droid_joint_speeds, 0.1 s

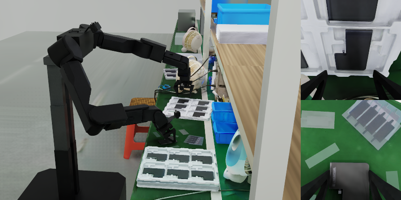R joints -35 32 56 -85 -47 -13 54, 499 -152 16, 45 23 -86, 47 -88 1, 65. L joints 71 -30 -87 30 -26 -70 18, 549 421 47, 2 7 -100, -99 13 -1, 78. Camera 579 -1760 805, -11 93 -34, 99 11 0

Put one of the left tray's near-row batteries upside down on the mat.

[-0.01, 0.00, 0.00, 0.02, 0.00, 0.02, -0.01, 0.48, 0.00, 0.01, -0.02, -0.04, -0.02, 0.02, 0.05, 0.22]
